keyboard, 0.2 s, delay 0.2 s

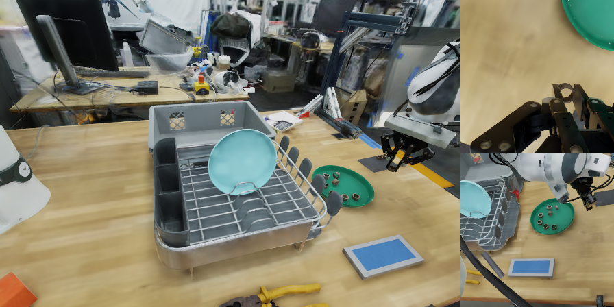R 519 400 531, 2 100 2, -67 0 74, 18. Camera 480, 3 58 81, 100 -5 0

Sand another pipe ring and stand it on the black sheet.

> d8 f2 w25 e4 x18
